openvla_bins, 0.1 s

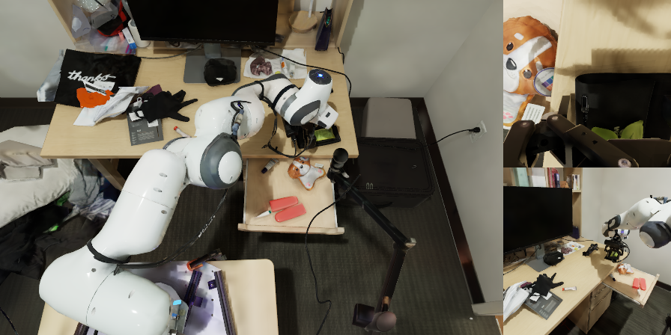R 203 -112 1249, 0 46 89, -18 -88 45, 88. Camera 1080, 0 -45 -89

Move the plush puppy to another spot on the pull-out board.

128 128 122 131 132 133 255
